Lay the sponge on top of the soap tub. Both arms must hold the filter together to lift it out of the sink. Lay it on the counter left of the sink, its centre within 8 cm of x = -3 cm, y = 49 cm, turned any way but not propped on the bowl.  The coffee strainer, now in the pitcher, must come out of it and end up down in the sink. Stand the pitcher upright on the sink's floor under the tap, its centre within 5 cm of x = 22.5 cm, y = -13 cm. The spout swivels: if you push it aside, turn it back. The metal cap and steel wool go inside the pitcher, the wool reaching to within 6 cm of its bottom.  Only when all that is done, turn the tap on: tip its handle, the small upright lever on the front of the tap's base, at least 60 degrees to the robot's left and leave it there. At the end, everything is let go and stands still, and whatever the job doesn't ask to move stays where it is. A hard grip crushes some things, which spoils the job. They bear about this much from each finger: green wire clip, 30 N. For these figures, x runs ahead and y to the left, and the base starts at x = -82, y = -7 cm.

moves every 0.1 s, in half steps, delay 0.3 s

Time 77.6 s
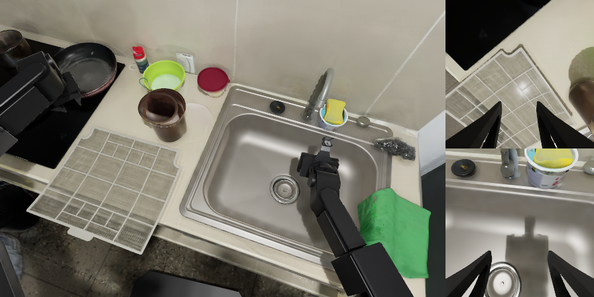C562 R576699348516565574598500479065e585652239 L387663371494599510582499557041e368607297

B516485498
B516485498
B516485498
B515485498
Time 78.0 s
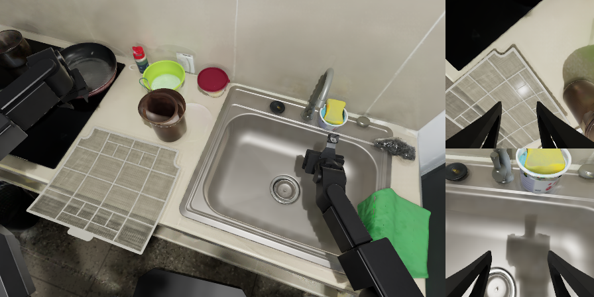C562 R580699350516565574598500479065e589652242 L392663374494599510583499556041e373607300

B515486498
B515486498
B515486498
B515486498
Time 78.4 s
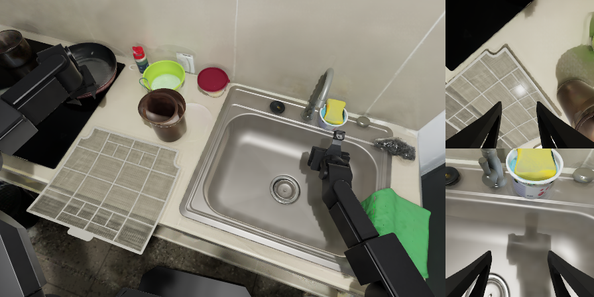C562 R585699353517565574598500478065e594652244 L397663377494599510583499556041e377607303

B515485498
B515485498
B515485498
B515485498
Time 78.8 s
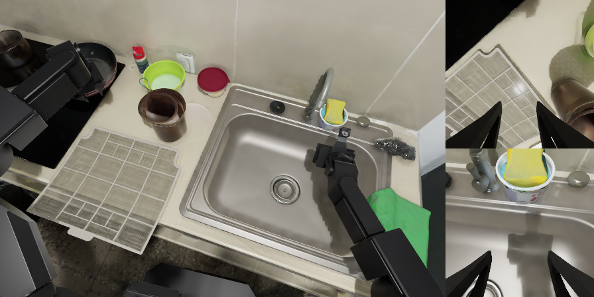C562 R590699355517565574598500478065e598652247 L401663380494599510583499556041e381607307

B515485498
B515485498
B515486498
B515486498
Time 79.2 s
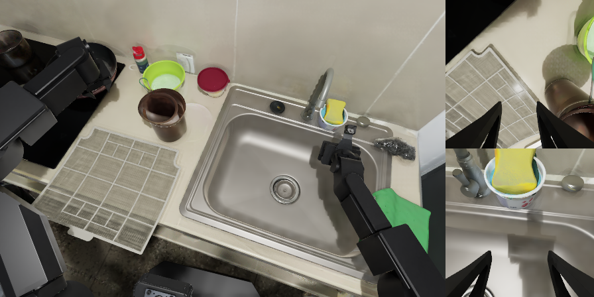C562 R594699358517565574598500478065e602652249 L406663383494599510583499555041e385607309

B515486498
B515485498
B515485499
B515485499
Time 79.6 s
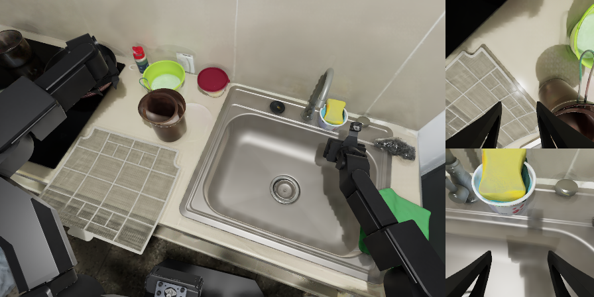C562 R599699360517565574597500477065e607652252 L411663387495599510583499555041e390607313

B515485498
B515486498
B515486498
B515486498
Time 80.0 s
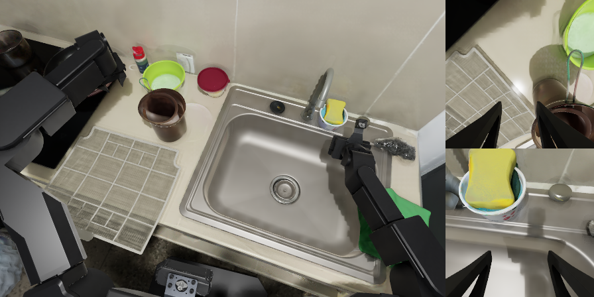C562 R603699363518565574597500477065e611652254 L416663389495599510584499555041e395607316

B515485498
B515485498
B515485498
B516485498
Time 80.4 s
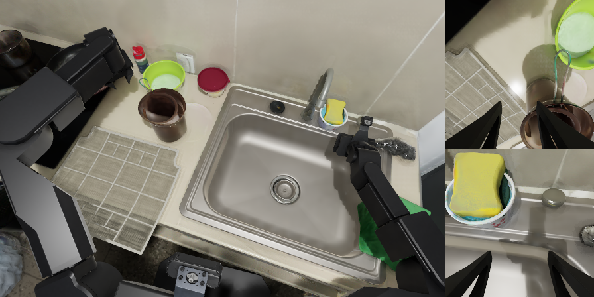C562 R608699365518565574597500477065e615652257 L420663393495599510584499555041e399607319

B516485498
B516485498
B515485498
B515486498
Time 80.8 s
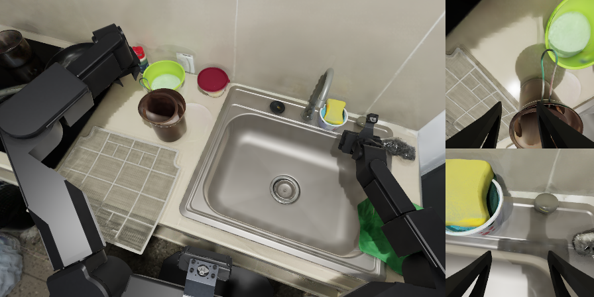C562 R613699368518565574597500477065e620652259 L425663396495599510584499554041e404607322

B515486498
B511489499
B508492499
B504496499
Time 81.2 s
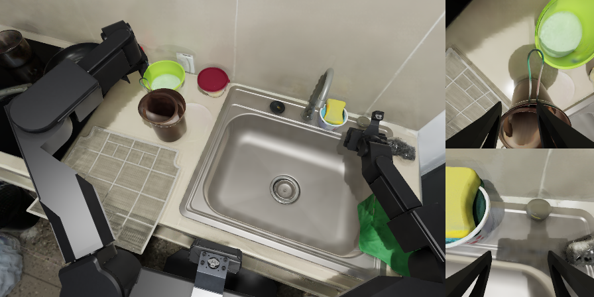C562 R618699370518565574597500476065e624652261 L430663399495599510584499554041e408607325

hold
hold
hold
R507504511 L502508501500502500500
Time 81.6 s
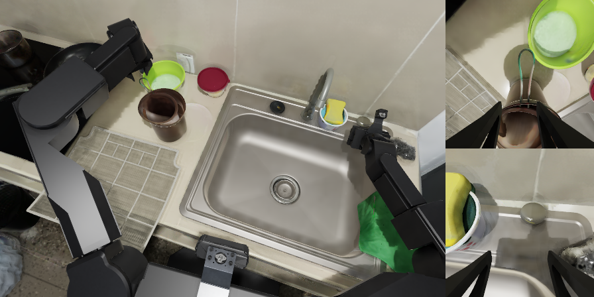C562 R620699371518565574597500476065e626652262 L432663400495599510584499554041e411607327

R512508522 L504516501
R524516539 L509530502498506500500
R522522556 L509550502496508501500
R522524565 L508562500496508501500
R530524563 L508558500498506499500
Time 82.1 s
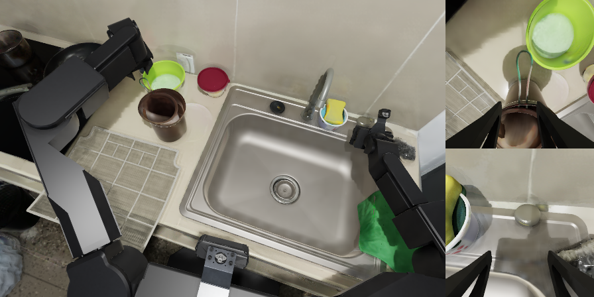C562 R624700373519565574597499476065e625652265 L433663401495599512585498553041e411608327

R530524554 L503550497
R525528550500506500500 L498546499
R514530542 L495544497
R505534538 L495542497
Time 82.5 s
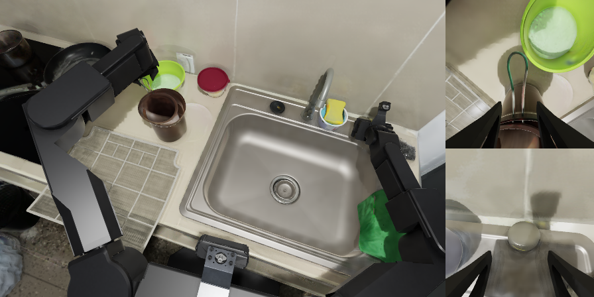C562 R629705384518565574597500476065e620654273 L435673402495599512587498550041e411613330

R499528521498500499495 L495528495496502501495
R494518510498500499495 L495516495496502501495
R489508505500498500490e497512503 L495506497498502500490
R487506505500498500490e497512503 L495506497500500500490
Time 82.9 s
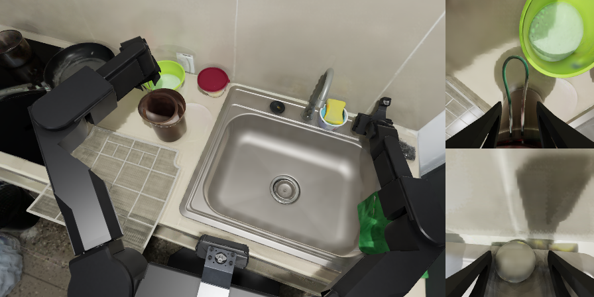C562 R633709390520564574597501474064e616656280 L435679403495599511587499550040e410617331

R487508505500498500490 L493506498500500500490
R485506506498498500490 L495506495498500500490
R487504505498498500490 L495506495498500500490
R487504507498498500490 L498504499498500500490
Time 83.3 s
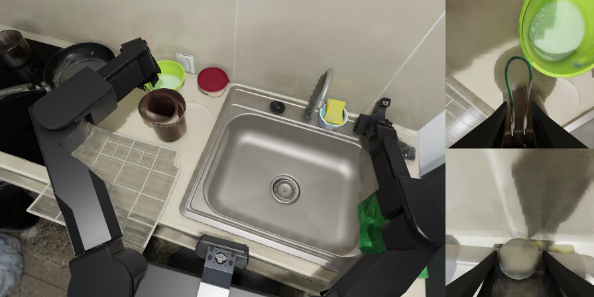C562 R633709390520564575597501474049e616657280 L435679403495599511587499549026e410617331

R489504505500498500495 L498504499500500500495
R491504504500498500495 L500504498500500500495
R491494496500498500495 L500486498498500500495
R491480490500498500505 L501466498498500500505
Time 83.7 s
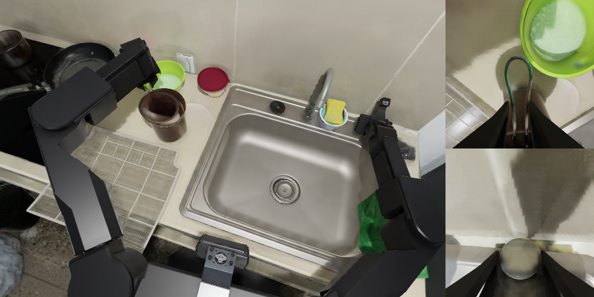C562 R633709390520564574596501474047e616657280 L435679403496599511587498549024e410617331

R487460474 L499430504
R492442461 L500398510507500502500
R502430444 L506380515509500502500
R498422441 L506382515509500502500
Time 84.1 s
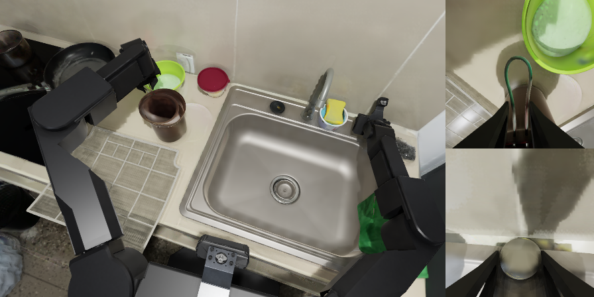C562 R628708390518565574597501476047e617657278 L434678400496600506587500549024e410615330

R488420441 L502386516509498502500
R484422442506498499500 L499386515507496502500
R491440465506498499500 L499418515509496502500
R501458485506498499500e510496475 L503450512508496500500
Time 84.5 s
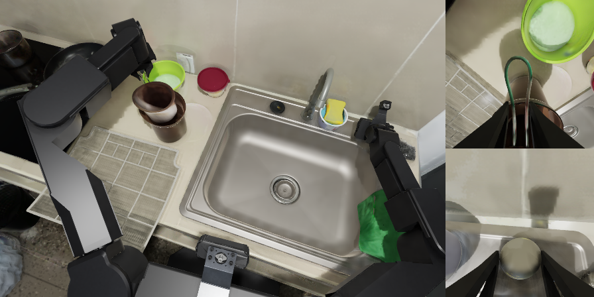C562 R627701379519567572597500475047e622654270 L435660400496600507588500547024e413606327

R509474496e505502486 L501478506
R513482495 L500482508
R511492493 L500484508
R511490493 L500484506
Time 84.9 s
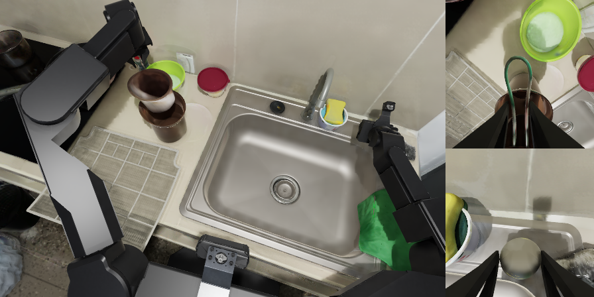C562 R625693375519565574597500476047e625652264 L435651401496600509588500548024e416601325

R511488495 L505486503
R511490495 L507492502
R507490496 L505492503
R504494499 L500494502
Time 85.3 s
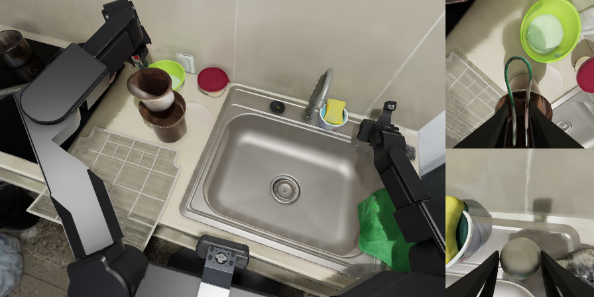C562 R625694374519565574597500476047e625652264 L434650402496599509587499549024e417600325

L498496500
hold
hold
hold
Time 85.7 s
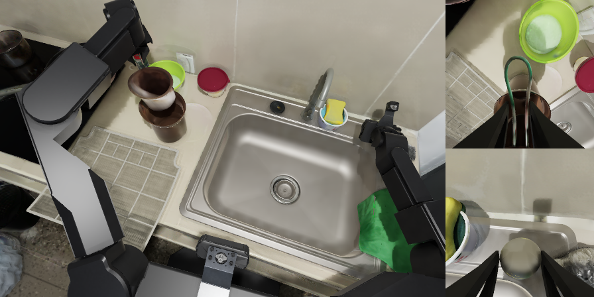C562 R626693374519565574597500475047e626652263 L435650402496599510587499549024e417600326

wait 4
L524492490
L551484481500502500500
L576484473500512502500
L591492467499522502500
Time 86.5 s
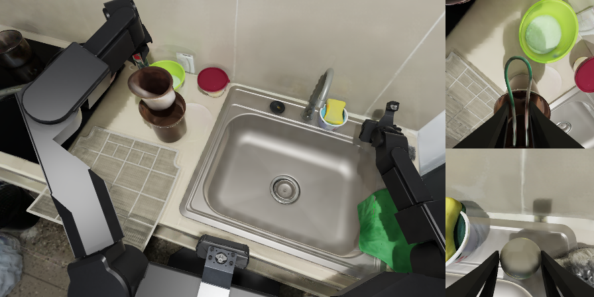C562 R626693374519565574597500475047e626652263 L435649402496599510586498550024e418599325

L590498463499522502500
L560498475500516502500
L561500472500520500500
L568506467500524498500
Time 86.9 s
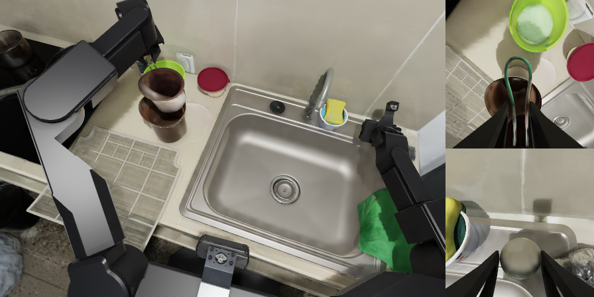C562 R626693374519565574597500475047e626652263 L447647397496599510589499545024e420597324

L581508459498528500500
L562506468499522502500
L565504470500522502500
L568504467500524500500
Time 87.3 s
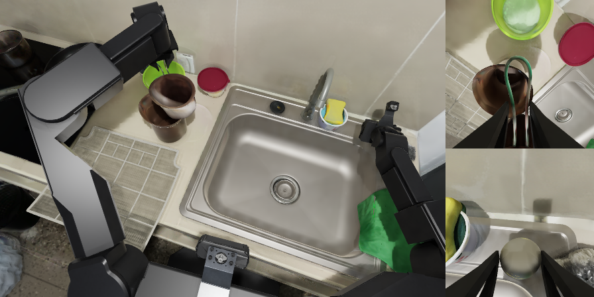C562 R626693374519565574597500475047e626652263 L456647393497599511593499536024e422596324

L581506459498530500500
L564506468498524500500
L562508468500522500500
L566512465500524500500
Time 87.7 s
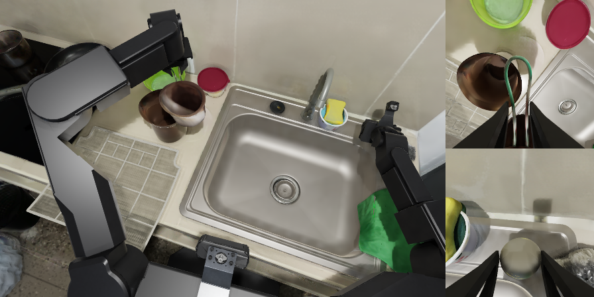C562 R626693374519565574597500475047e626652263 L466648389498599511597499524024e423595324

L582514457498530500500
L564514466498522500500
L558520467496520501500
L562526466496522501500
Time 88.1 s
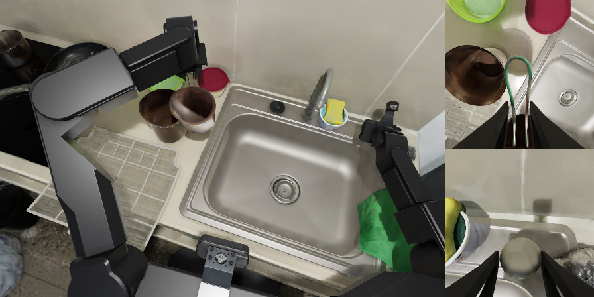C562 R626693374519565574597500475047e626652263 L479647383501599513600498508024e427595324

L578528458497528503500
L563524464497524503500
L556530468498520500500
L556538469498518499500
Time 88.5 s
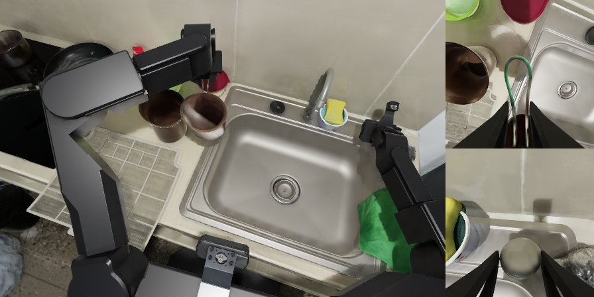C562 R626693374519565574597500475047e626652263 L490649378502599513600499496024e431595326

L570548458494524501500
L557538463497520503500
L550542469496516501500
L549550471498514499500
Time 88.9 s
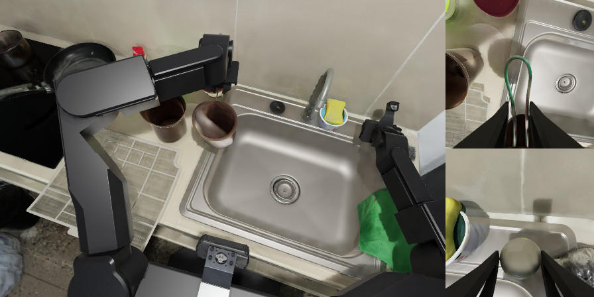C562 R626693374519565574597500475047e626652263 L498652375503599513599498487024e435596327

L557568465496516501500
L545554466494514501500e525542527
L538552472496512501500e521546526
L536560479498508499500
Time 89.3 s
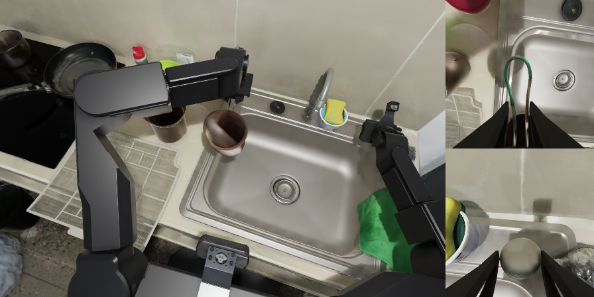C562 R626693374519565574597500475047e626652263 L508660370504599513597499477024e441601331

L541578473496510501500
L534560473496510501500
L527556477498508500500
L525562484
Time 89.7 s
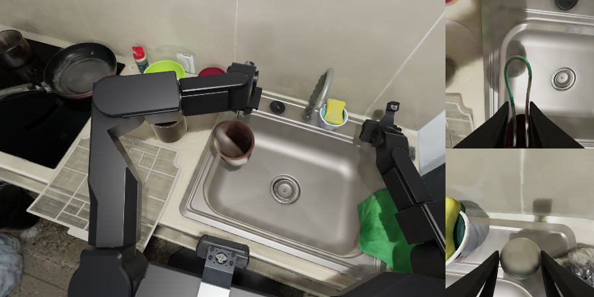C562 R626693374519565574597500475047e626652263 L515671368504599511597499474024e445608335

L530578478
L525566475494506501500
L525558477496506501500e519558518
L527560485e518564516
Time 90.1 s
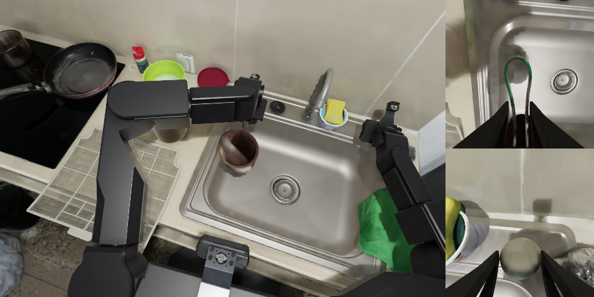C562 R626693374519565574597500475047e626652263 L518682366504599512596499473024e449616338

L532582473493504498500
L523566478
L519556485
L520558497
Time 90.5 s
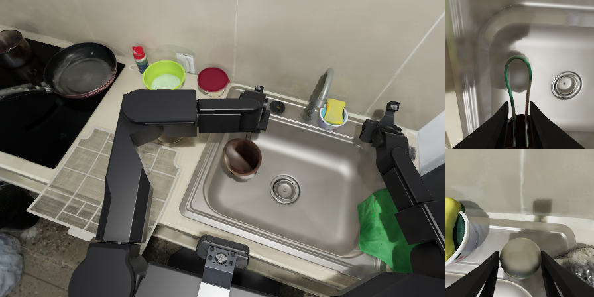C562 R626693374519565574597500475047e626652263 L522691365504599512596499472024e452625340

L521572493
L515566486
L509550494
L507540502
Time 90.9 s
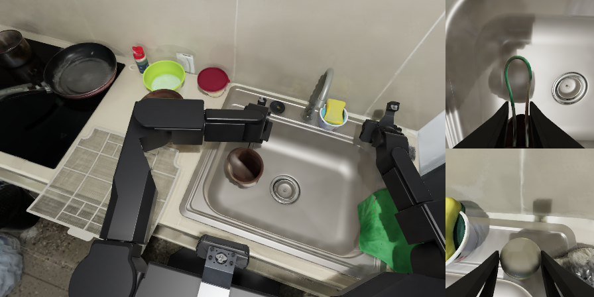C562 R626693374519565574597500475047e626652263 L525704362504599511595499470024e456634342

L504540501
L505542495
L505534495
L506526499
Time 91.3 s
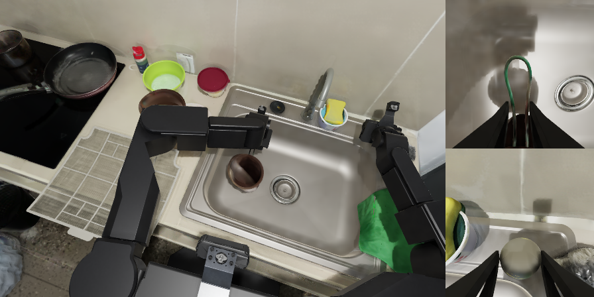C562 R626693374519565574597500475047e626652263 L526712362504599511596499471024e457641343

L505524497
L505524497
L505524497
L503524497
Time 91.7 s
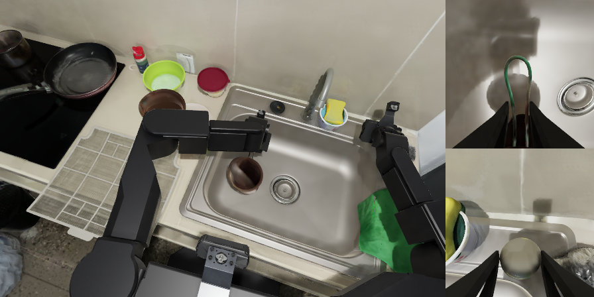C562 R626693374519565574597500475047e626652263 L526716362504599510596499471024e458645343

L503520497
L503514497500500500536
L503508497500500500536
L505508497500500500525
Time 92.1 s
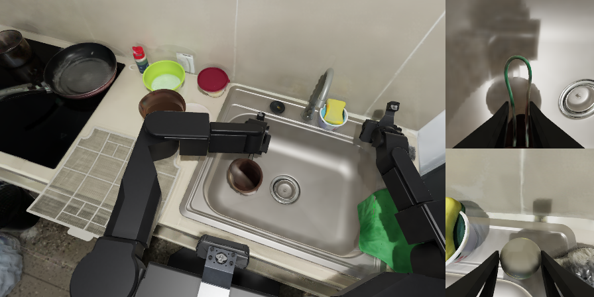C562 R626693374519565574597500475047e626652263 L526719362504599510596499471025e458646343

L505508497500500500506
L505508497
L503508495
L500504500
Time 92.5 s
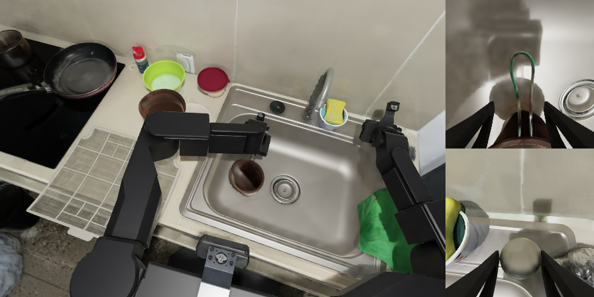C562 R626693374519565574597500475047e626652263 L526719362504599511595499470059e458647343

hold
hold
hold
hold
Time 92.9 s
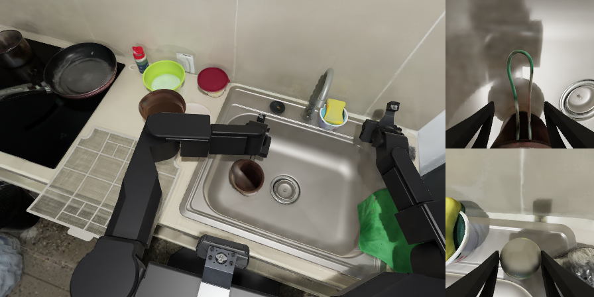C562 R626693374519565574597500475047e626652263 L527720362504599510596499470059e458647343

L500478498
L499456494
L493422489500502498495
L488390486503504497495
L468382481503504497490
L443392479501502498491
L423404474501502498494
